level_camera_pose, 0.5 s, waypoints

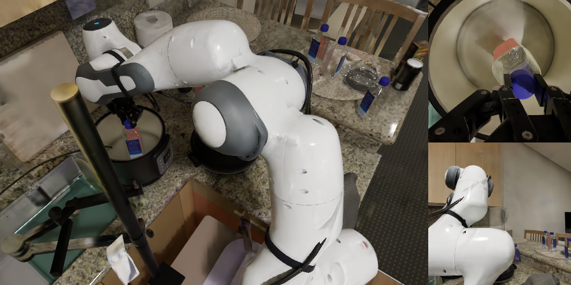R -278 714 641, -1 100 -1, 92 0 -40, 31. Camera 934, 0 79 62, 100 0 0
R430678410499600499592500460031

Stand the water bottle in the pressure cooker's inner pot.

R431679411500600500592500460006
